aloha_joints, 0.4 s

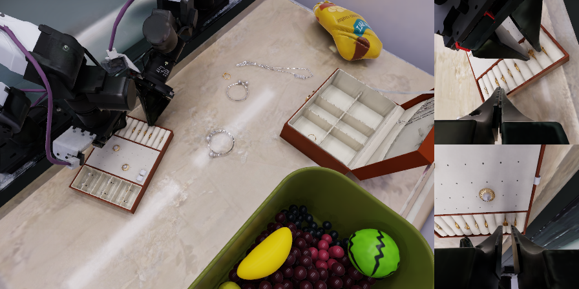R joints 38 80 40 -51 0 109, 142 -149 40, -1 -1 -100, -94 -33 2, 12. L joints -62 105 36 43 16 48, 190 -93 46, 16 -88 -44, -81 14 -57, 0. Camera 543 -255 622, -30 34 -89, 75 66 0
[-1.089, 1.839, 0.620, 0.750, 0.273, 0.837, 0.00, 0.671, 1.388, 0.695, -0.893, 0.008, 1.905, 0.14]

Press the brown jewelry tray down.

[-1.089, 1.857, 0.611, 0.785, 0.269, 0.836, 0.00, 0.663, 1.392, 0.689, -0.872, 0.008, 1.883, 0.14]
